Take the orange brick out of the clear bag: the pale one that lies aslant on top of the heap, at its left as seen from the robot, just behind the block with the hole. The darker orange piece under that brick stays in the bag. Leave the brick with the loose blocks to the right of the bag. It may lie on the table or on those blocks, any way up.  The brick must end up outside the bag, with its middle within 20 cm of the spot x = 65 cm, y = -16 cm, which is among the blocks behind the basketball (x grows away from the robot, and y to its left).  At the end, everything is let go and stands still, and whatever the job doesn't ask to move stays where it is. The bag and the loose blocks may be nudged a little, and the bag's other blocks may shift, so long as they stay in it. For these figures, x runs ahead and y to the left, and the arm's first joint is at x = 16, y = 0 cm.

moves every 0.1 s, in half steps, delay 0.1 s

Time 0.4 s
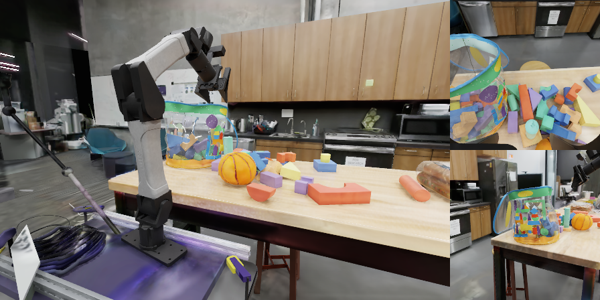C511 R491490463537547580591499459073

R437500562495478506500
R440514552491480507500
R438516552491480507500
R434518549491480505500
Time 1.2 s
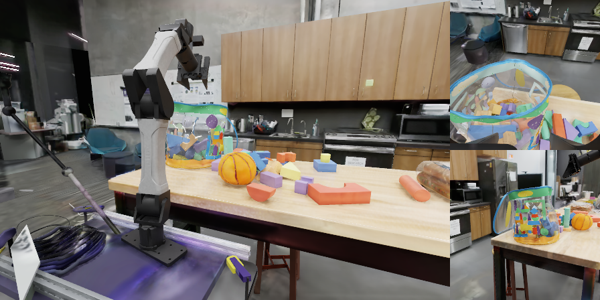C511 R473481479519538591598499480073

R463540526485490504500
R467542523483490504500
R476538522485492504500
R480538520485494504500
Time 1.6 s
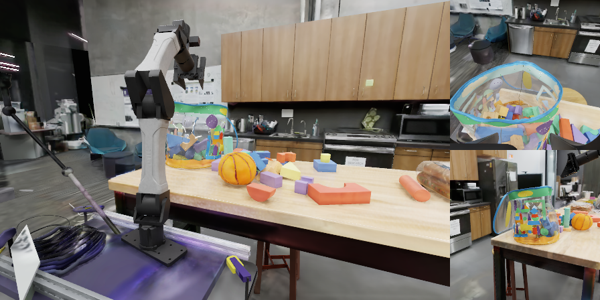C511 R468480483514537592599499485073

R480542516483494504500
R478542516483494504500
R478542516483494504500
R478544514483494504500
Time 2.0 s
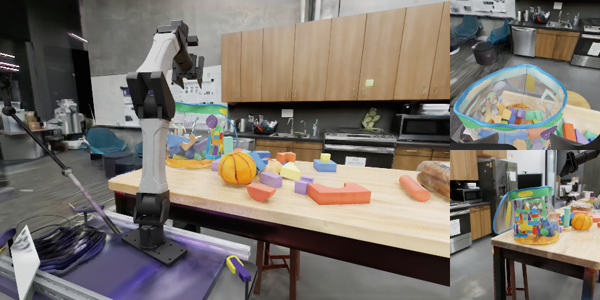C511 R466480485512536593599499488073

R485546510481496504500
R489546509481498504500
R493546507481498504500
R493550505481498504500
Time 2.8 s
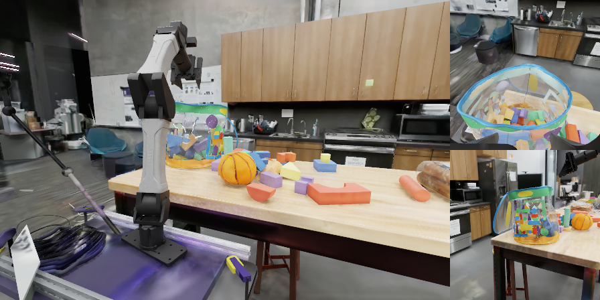C511 R465481486510537592599499489073

R496528504490498503500
R496510500
R498496498
R498488496
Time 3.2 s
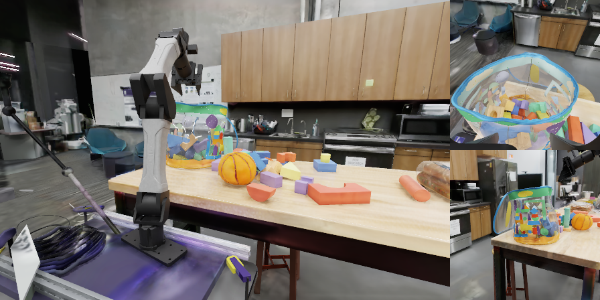C511 R464487487509545589599500490073

R498484496
R500484496
R500484496
R500484496
R500486496
R500486496
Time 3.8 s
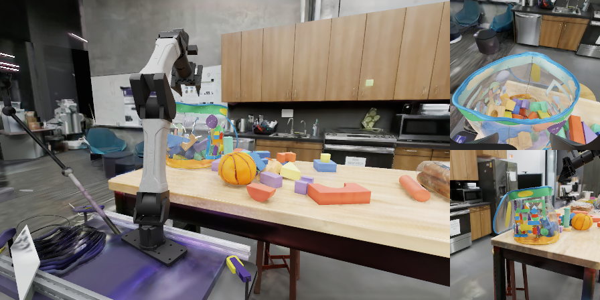C511 R464487487508545589600500490073

R502488498
R502494504
R503500506
R501500506
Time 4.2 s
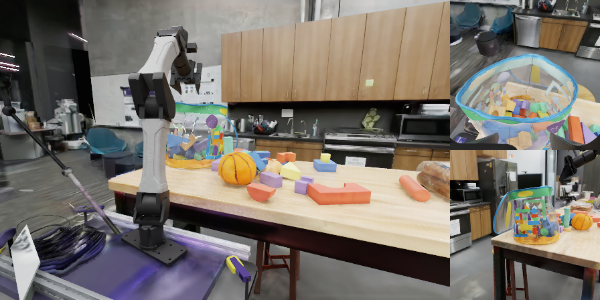C511 R464485485509543590600500490073

R501500508
R501502506
R502502504
R502502504
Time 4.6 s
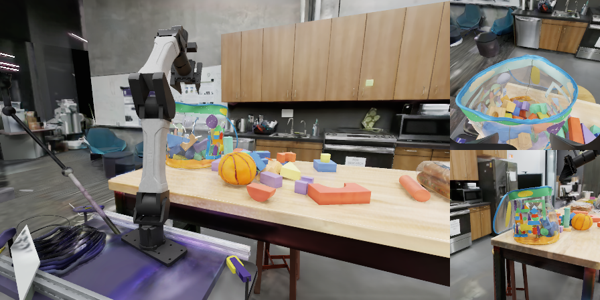C511 R464485486509543590600500490073

R502504502
R502504502
R500504502
R509514529500502500500
R520522556502504498500
R528530575
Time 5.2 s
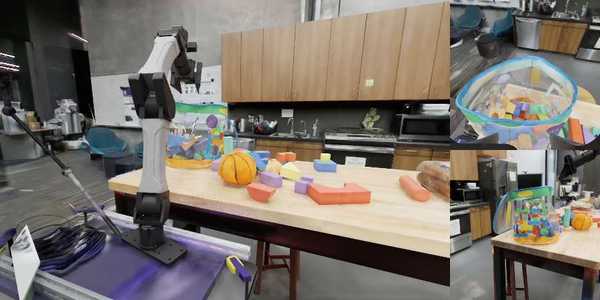C511 R464484488509541591600500490073

R530542592502506498500
R532542596504506498500
R531528590508506499500
R529518590514504498493
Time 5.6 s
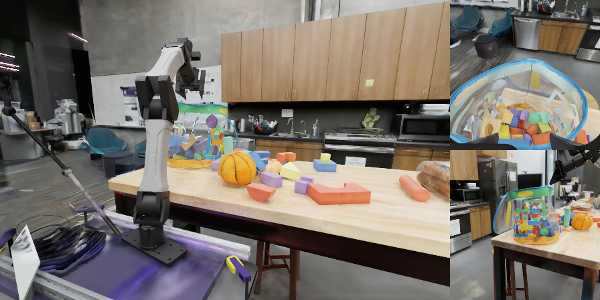C511 R466491499509541591599500490073

R528518594516504498493
R527512589519504496500
R524518593517504496496
R526530597514504498495
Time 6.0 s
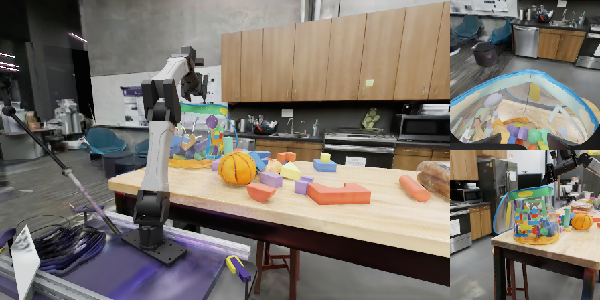C511 R469493512510534593599500489064

R524534593512504497500
R522548573502504498500
R519554552496504500500
R515530530
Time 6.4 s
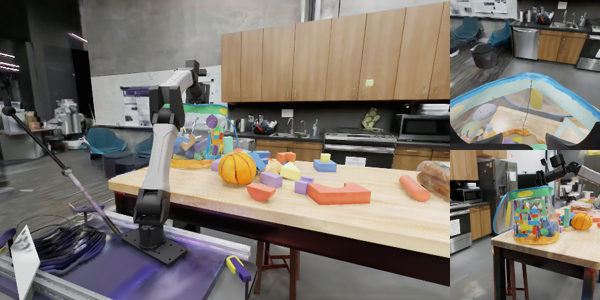C511 R470503525510534593599500489061

R514538518492504501500
R515554514486504501500
R509540489492504501500
R506524462498504500500
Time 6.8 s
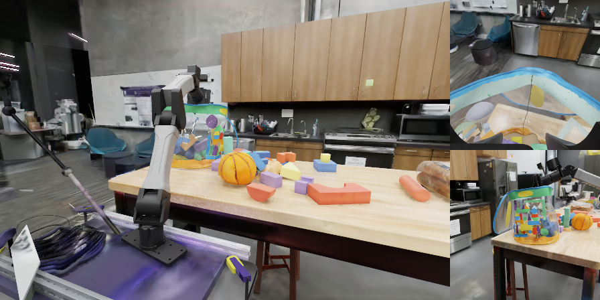C511 R471509527510537592599500489061

R497504437
R491452429512504497500
R483460432508504497500
R482476446506504499500
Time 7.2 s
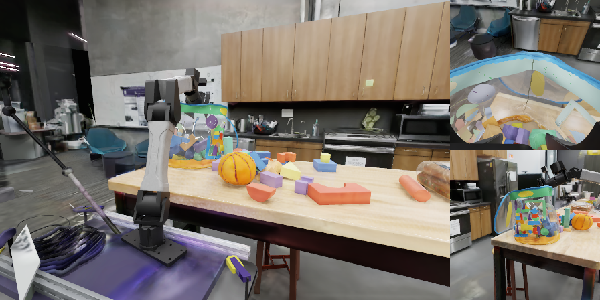C511 R470512518510540591599500489061

R483486456
R485492468
R487492468
R489494469
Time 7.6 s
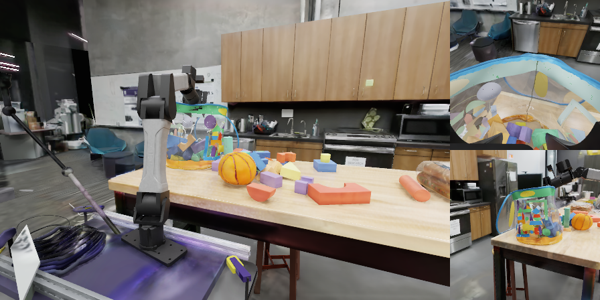C511 R467511513510537592599501488061

R490494465
R488496464
R489496467
R489496467
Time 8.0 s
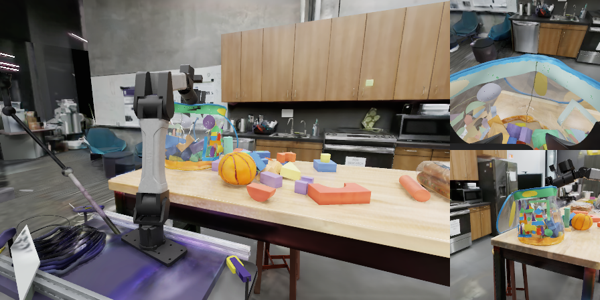C511 R466510510511537592599501488061

R491496467
R493496471
R494496477
R498496480
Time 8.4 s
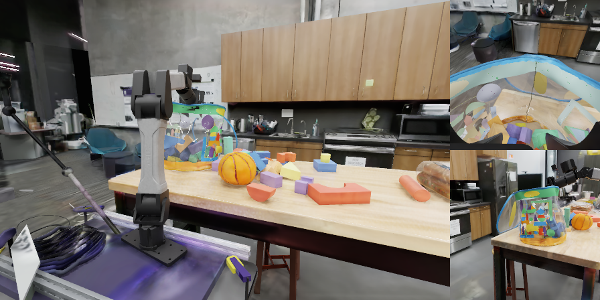C511 R465510508511537592599501488061

R498496482
R498496482
R498496482
R498496484
R499498486
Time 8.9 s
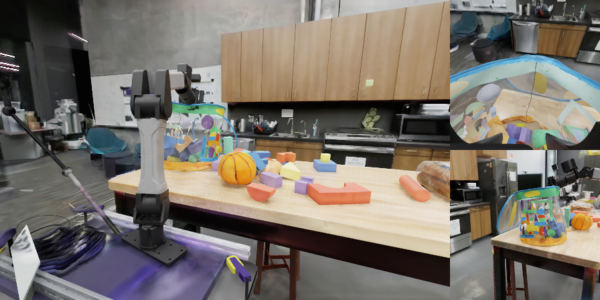C511 R465510507511536592599501488061

R501500490
R501502492
R503504494
R502504496
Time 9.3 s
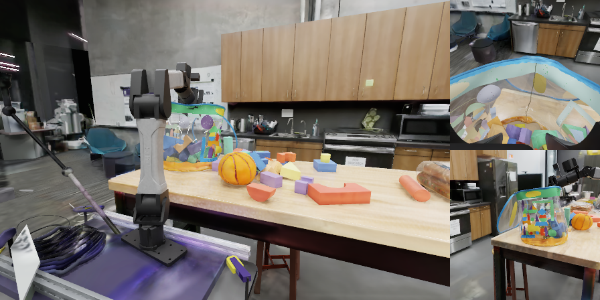C511 R464509506512536592599500487061

R502504498
R502504498
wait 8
R499502494
R497502490
R497502488
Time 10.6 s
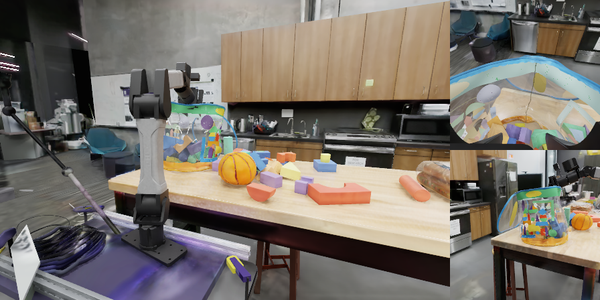C511 R464509505512537592599500487061

R497502492
R498504498
R498504502
R498504504
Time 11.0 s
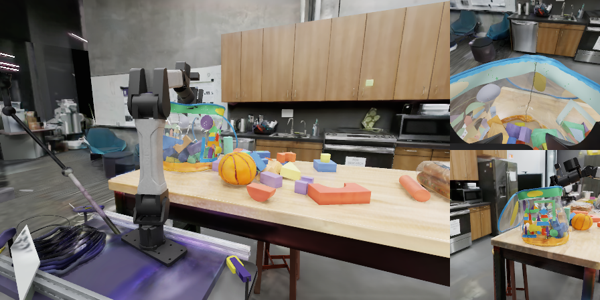C511 R464509504512537592599500487061

R498504504
R498504504
R498504504
R498504504
R498504504
R498504504
R498502504
R498502504
R498502504
R490518519487498511500
R484534535476498522500
R477550548466498533500
R471564549462498538500
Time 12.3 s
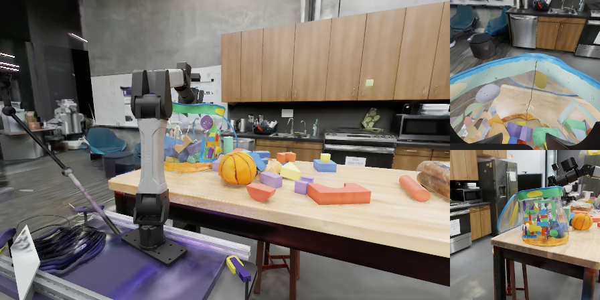C511 R464511507512543590599503485061

R464578536459500544500
R461582528459502546500
R456588513459504546500
R455592505459506544500
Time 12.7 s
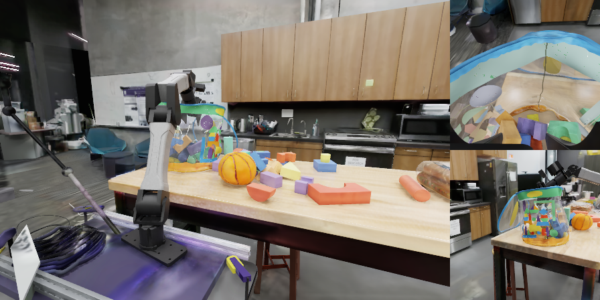C511 R460521515505560580597517482061

R462572496468504535500
R462564494473506531500
R462552494477506528500
R464544500481504526500
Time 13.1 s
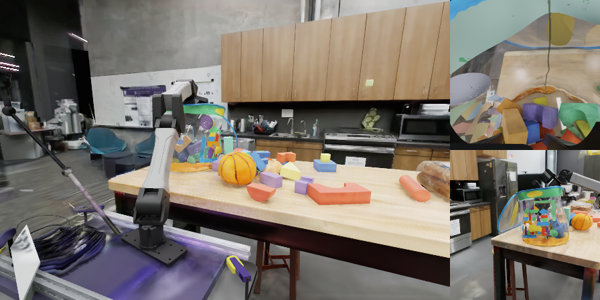C511 R455534513498575566592527472061

R467540507486504523500
R475532505490502519500
R481526512495500513500
R486520521499498512500
